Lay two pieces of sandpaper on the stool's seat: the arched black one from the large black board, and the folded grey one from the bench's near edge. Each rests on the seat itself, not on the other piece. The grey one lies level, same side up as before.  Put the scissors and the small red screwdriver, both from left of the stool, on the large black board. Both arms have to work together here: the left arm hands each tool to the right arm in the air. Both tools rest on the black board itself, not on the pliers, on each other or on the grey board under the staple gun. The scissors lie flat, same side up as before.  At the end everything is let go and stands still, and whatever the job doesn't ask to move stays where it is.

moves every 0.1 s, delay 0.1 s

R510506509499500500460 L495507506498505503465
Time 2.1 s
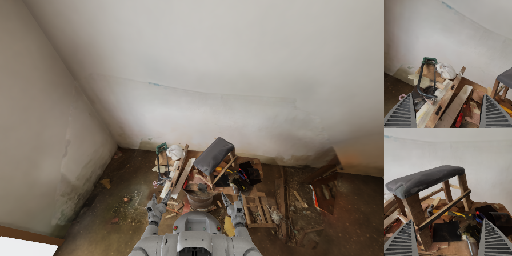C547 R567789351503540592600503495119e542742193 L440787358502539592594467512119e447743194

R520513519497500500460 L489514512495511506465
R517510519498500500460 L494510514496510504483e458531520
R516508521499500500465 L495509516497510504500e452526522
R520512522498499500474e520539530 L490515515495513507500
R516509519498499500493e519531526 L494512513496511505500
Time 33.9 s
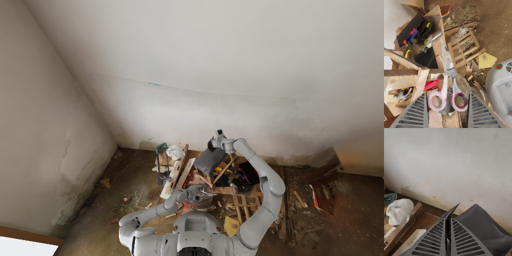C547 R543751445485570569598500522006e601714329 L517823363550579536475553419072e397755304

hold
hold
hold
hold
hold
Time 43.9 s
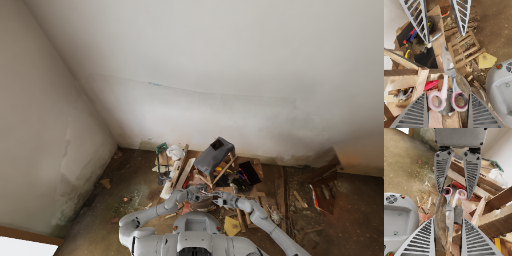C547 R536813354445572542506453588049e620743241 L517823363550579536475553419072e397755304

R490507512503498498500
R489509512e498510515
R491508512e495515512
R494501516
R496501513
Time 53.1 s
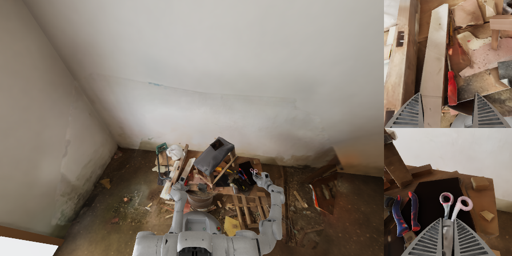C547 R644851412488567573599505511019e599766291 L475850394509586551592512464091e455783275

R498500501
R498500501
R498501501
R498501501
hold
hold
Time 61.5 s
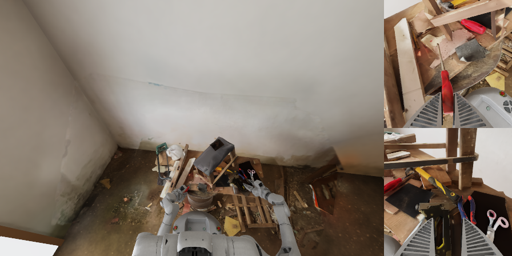C547 R613831387467564570586490550049e609762251 L481841374528583548570516431020e428783262

R478493478500492497500 L510488488504513501490e473492496
R478493478501492496500 L508491491504512501490e471491499
R475491476501490496500 L506492492505513503490
R477493478501491497500 L507493494504512502490
R476493479501491497500 L510493494504512502490e475489505
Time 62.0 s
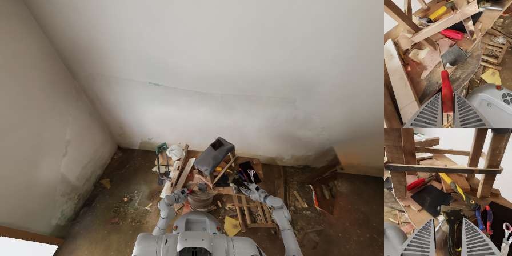C547 R601825378459564565576485563049e610758242 L486835368537581547553523418020e417780260

R474491479502490496500 L512492494505513502490e471487508
R476493481502491497500 L509492496505512502490
R475494480501490497500 L512492497504512502490
R473492480502489496500 L517492496505514502490
R476493483502490496500 L518493496504513502490e481489514
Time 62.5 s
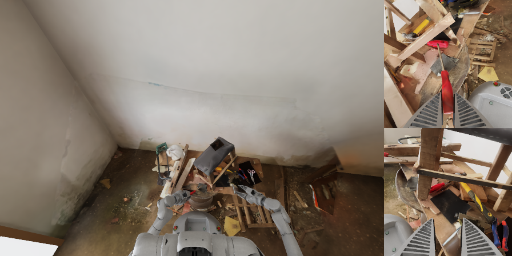C547 R588821369452564560564478574049e611754236 L493832364544578544535530411020e407776262

R475494483502490497500 L520493495504513502490e480488519
R471493483502488496500 L520491498506513502490
R476494486502491496500 L518492499505511501490
R476494487502490496500 L523492498505513501490e491492521
R471494486502488496500 L530492496505515502490e491491529
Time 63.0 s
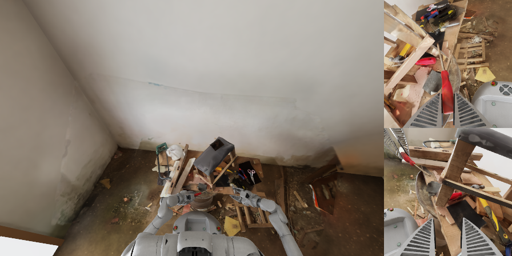C547 R575817362446565553548472583049e612751233 L504829360552576538514537408020e402772269

R478496490502490497500 L520493501505511502490
R476497489502491497500 L521493503505510502490
R470497487502490496500 L530494498505513502490
R470497488501491496500 L527493500505512502490e501494528
R471500490501490496500 L526493502505512501490e500493530
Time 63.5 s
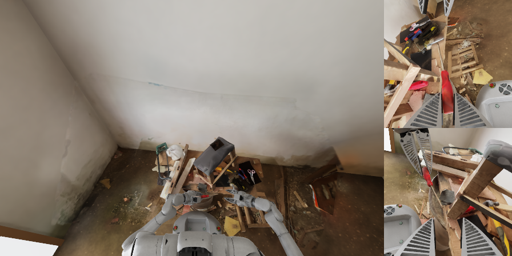C547 R561814358441567546531467589049e614749234 L518827356558575531492544410020e402770280

R468503491502488496500 L527493503506513502490
R473500495503490497500 L523493503505511502490
R473503501503493497500 L510495505503505501490
R472508503502495498500 L501498505e496493510
R477507505502497498500 L499500502e494492509
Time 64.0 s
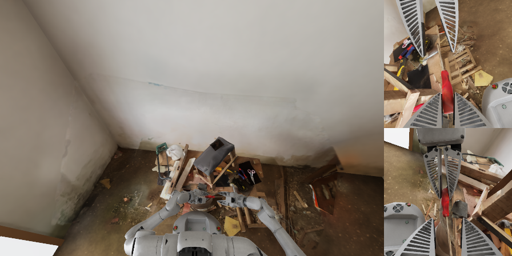C547 R545817354438569537515464592049e616748239 L528825355562574527478549415020e404769290

R484508507 L497499504
R488508508 L498498503
R492507509
R494505508
R496505507 Le495493506
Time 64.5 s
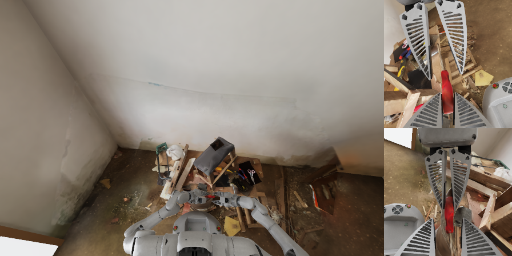C547 R537821355437569536512463592049e617749244 L528825356561574527478549416020e403767292

R497504506 Le495493507
R499503506 L499500502
R499503506
R499503505
R499503505
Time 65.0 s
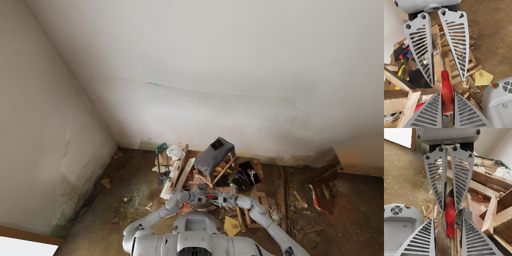C547 R534823356437569536512463592049e617750247 L528825356561574527478549416020e402766294

R499503505
R501502505 Le496495505
R503501504 Le496495504
R503501503 L498499502
R502500502
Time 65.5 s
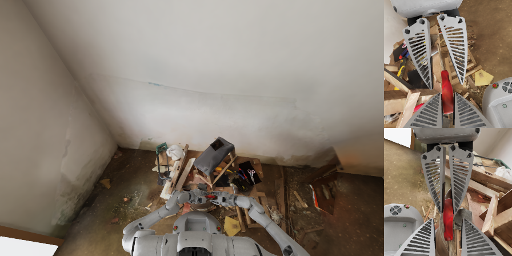C547 R534824357438569536512463592049e617750248 L528825356561574527478549416020e401765295

R502500502
R501500502
hold
hold
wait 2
R500500500500500500460
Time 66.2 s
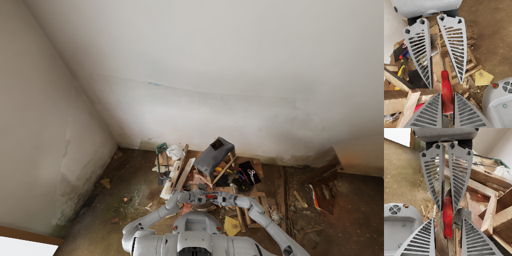C547 R534824358438569537512462592049e617750248 L528825356561574527478549416020e401764295

R500500500500500500460
R500500500500500500470
R500500500500500500485
R500500500500500500485
R500500500500500500485
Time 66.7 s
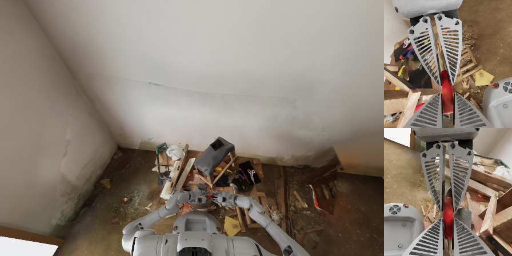C547 R534824358438569537512463592016e617750248 L528825356561574527478549416020e401764295

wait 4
L500500500500500500540
L500500500500500500540
L500500500500500500540
L500500500500500500540
L500500500500500500540
L500500500500500500531
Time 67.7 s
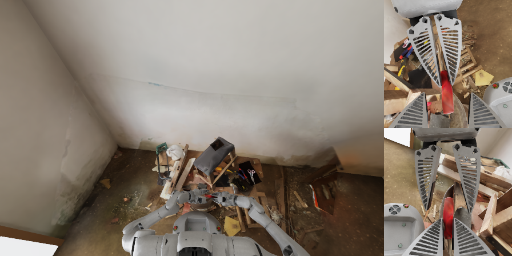C547 R534824358438569537512462592016e617750248 L528825356561574527478549416084e401764295

L500500500500500500515
L500500500500500500506
hold
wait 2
R515497498 L489496499
R530494497 L478491498499499499500
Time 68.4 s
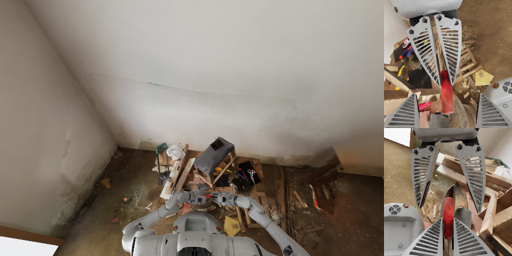C547 R535824358438569537512462592016e617750247 L527824356561574527478549416106e400764295

R534498490 L472490498
R520501490 L482496497
R521501495498504502490 L491501499499495499500
R529498502498508504490 L494502502498490496500
R531499501497510504490 L493502503497489496500
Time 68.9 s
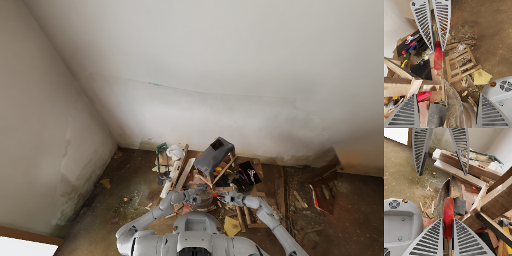C547 R550821358439569539516462591016e617748242 L519821356561573529483548414106e394760290

R531500504497511504490 L494505501496490496500
R533501508497512505490 L495505504497489495500
R533501510497512504490 L495506503497489496500
R533500512497514504490 L494508503496488496500
R533500512497515505490 L493508507496486495500
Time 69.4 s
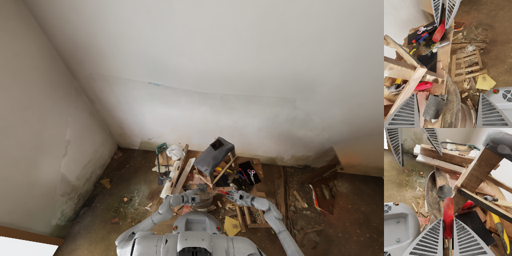C547 R566820362443567549536467587016e614750236 L516824358560571536503543410106e395764282

R527501510497512504490 L495508504496489496500
R526502513498513504490 L495510504496489496500
R530501520498515505490 L493511508496487495500
R525500517498512504490 L494511505496489496500
R524501519499512504490 L495511504496490496500
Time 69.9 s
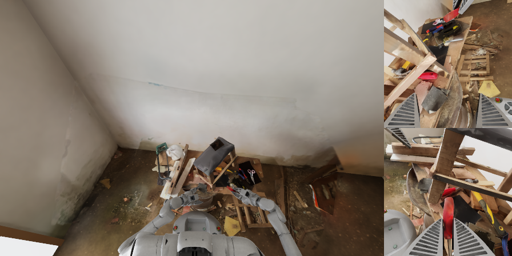C547 R580821368451565558557475578016e611753235 L514827361558569543524536410106e399769274

R526502523498514505490 L494511507496488496500
R523503521498513504490 L494511506497489496500
R522503523499512503490 L495510506497489496500
R523505526498512504490 L495511506496488496500
R523504527498512505490 L494511505496488496500
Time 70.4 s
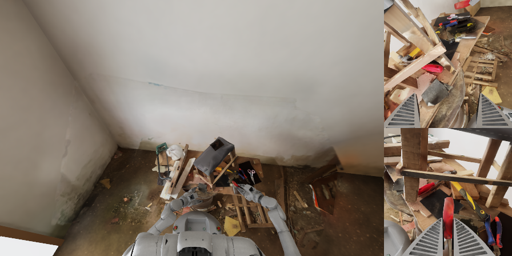C547 R592823378460564565574481564016e610757240 L512831365554568550543529414106e405774267

R522504529499512504490 L494511506496489496500
R522506531499513504490 L495512505496489496500
R522505532499513504490 L495511506496489496500
R514501521500508503490 L496507503498493498500
R512502521499507503490 L496507504498492498500
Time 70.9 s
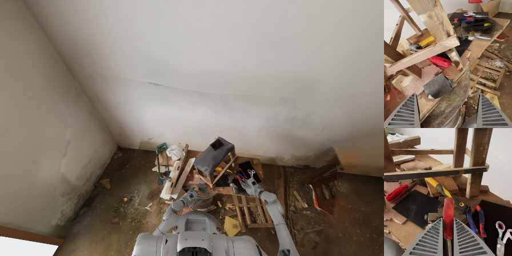C547 R603827391470564571587488548016e608763250 L510835368549568554559520422106e413778260

R515507526498510504490 L496509506497490497500
R520506534499512504490 L495511507496488496500
R512501523500508503490 L496507504497493498500
R511501523500508503490 L497507503497493498500
R514507527499510504490 L497509506497490497500
